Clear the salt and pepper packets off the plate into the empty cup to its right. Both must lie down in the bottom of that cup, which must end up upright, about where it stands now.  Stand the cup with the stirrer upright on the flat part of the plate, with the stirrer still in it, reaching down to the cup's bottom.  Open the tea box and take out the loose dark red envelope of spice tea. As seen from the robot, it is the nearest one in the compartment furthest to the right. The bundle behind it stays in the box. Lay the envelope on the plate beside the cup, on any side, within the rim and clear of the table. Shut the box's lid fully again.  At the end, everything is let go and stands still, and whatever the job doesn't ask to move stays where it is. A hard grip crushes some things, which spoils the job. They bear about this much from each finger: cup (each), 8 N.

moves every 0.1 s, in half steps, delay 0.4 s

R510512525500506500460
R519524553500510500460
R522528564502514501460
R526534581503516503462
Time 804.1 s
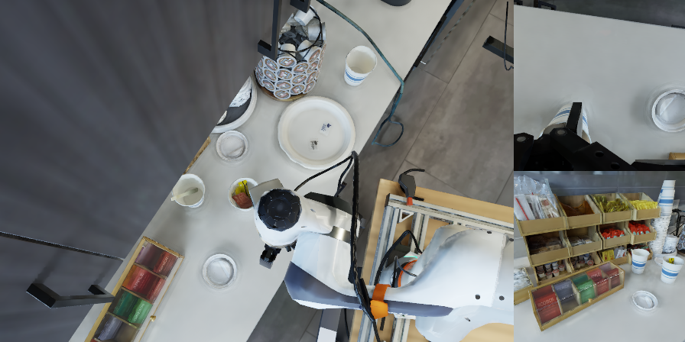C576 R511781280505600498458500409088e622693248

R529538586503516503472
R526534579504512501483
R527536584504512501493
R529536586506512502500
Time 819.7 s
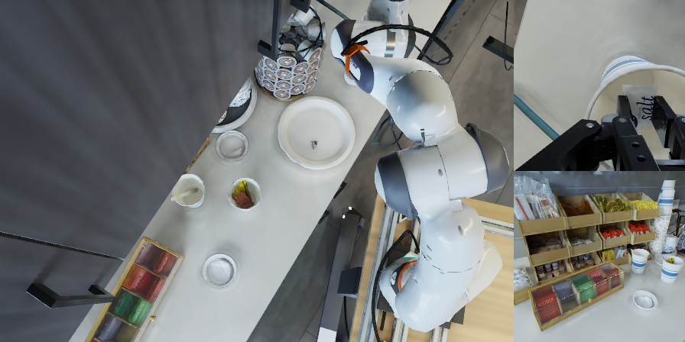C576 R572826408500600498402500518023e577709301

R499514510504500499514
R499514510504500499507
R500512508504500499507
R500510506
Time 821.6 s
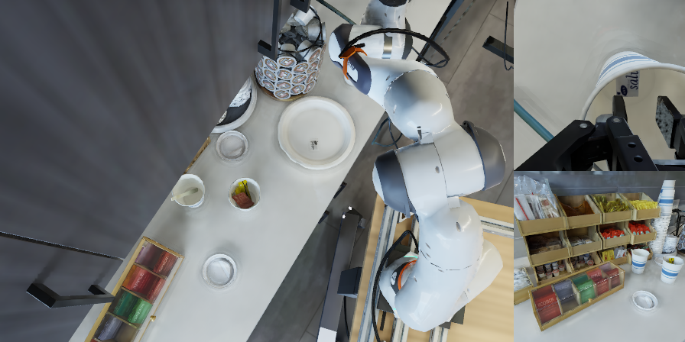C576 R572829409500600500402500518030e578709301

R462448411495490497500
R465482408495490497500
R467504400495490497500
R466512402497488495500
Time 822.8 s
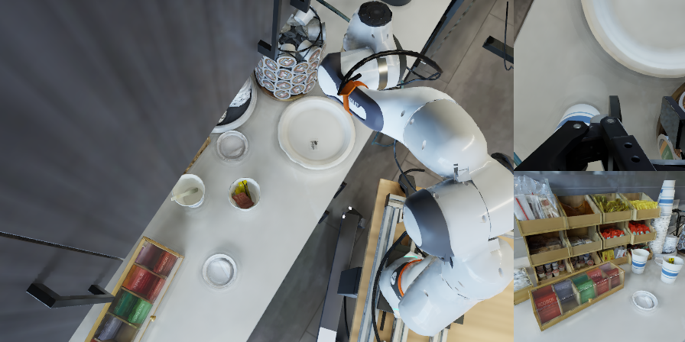C576 R556815385500600499400500502037e586696282

R468538425
R472538433501496498500
R473542431501496498500
R471546432501496498500
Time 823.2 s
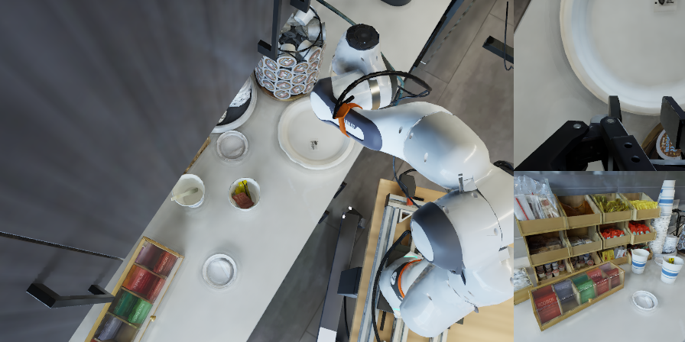C576 R550820374500600499400500498037e587695278

R475544438
R478554444502496499500
R483562454
R487564463
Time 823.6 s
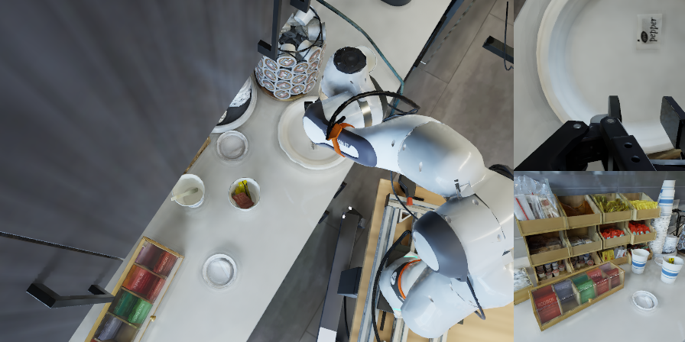C576 R545826366500600499400500495037e587694277

R492552477
R495550488
R495546497
R496546501
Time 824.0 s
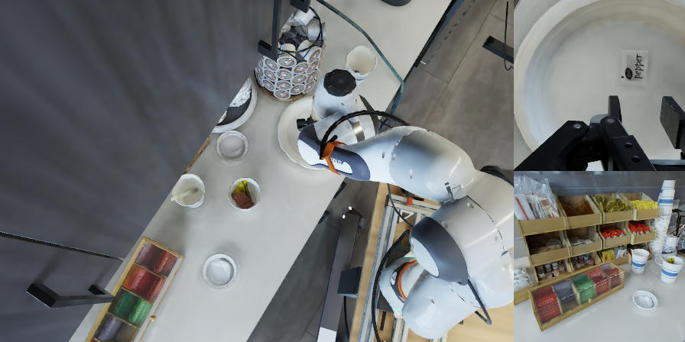C576 R541834357500600501400500491037e585695276

R498544501
R499540502
R499536502
R499532504
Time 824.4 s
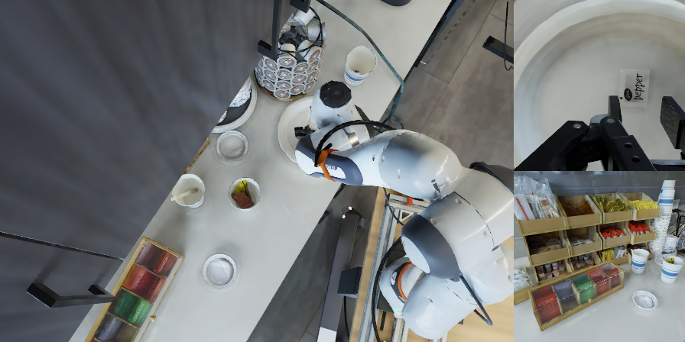C576 R540840355500600501400500492037e581696278

R499530504
R501528504
R501524504
R502518507
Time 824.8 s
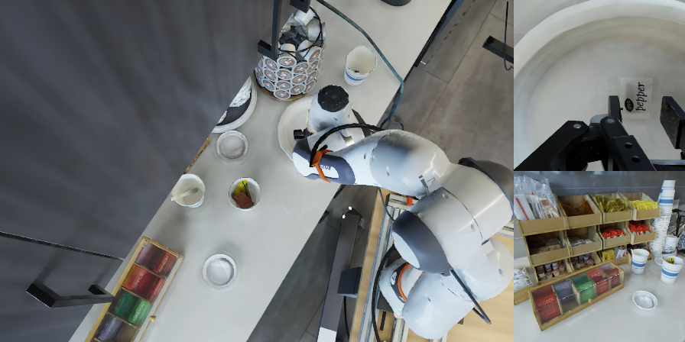C576 R540844355501600501400501493037e578697280

R502514507
R502510507
R502510507
R502508507
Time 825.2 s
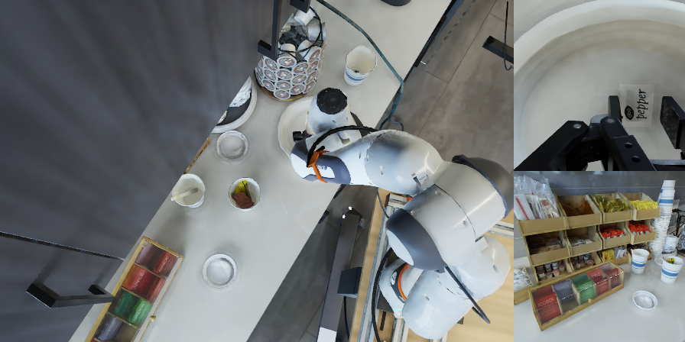C576 R540847354501600501400501493037e577698281

R502508507
R500506508
R500504506
R501504504
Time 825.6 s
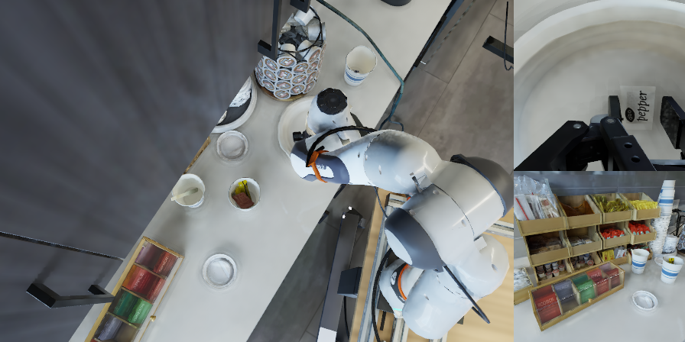C576 R540847354500600501400500493037e576699282

R501504502
R502504501
R502504499
R502504499
